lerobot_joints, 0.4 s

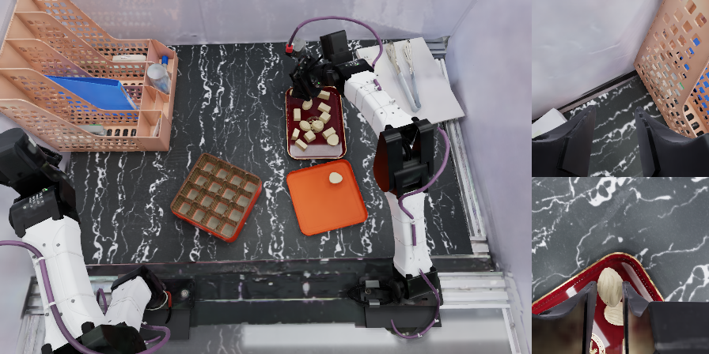R joints 16 142 122 -31 -31 -29, 556 -69 63, 38 64 -67, 84 -54 -3, 24. L joints 28 60 54 -22 -28 -22, 259 518 245, 47 78 -42, 88 -46 13, 40. Camera -10 23 894, 34 0 -94, -1 -100 -1
{"right_j1.pos": 16.3, "right_j2.pos": 141.6, "right_j3.pos": 121.6, "right_j4.pos": -31.0, "right_j5.pos": -30.8, "right_j6.pos": -28.8, "right_grip.pos": 26, "left_j1.pos": 28.0, "left_j2.pos": 60.3, "left_j3.pos": 54.4, "left_j4.pos": -22.1, "left_j5.pos": -28.0, "left_j6.pos": -22.2, "left_grip.pos": 43}

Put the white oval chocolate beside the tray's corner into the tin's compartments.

{"right_j1.pos": 24.6, "right_j2.pos": 129.4, "right_j3.pos": 115.6, "right_j4.pos": -41.7, "right_j5.pos": -30.5, "right_j6.pos": -36.2, "right_grip.pos": 14, "left_j1.pos": 28.0, "left_j2.pos": 60.3, "left_j3.pos": 54.4, "left_j4.pos": -22.1, "left_j5.pos": -28.0, "left_j6.pos": -22.2, "left_grip.pos": 44}
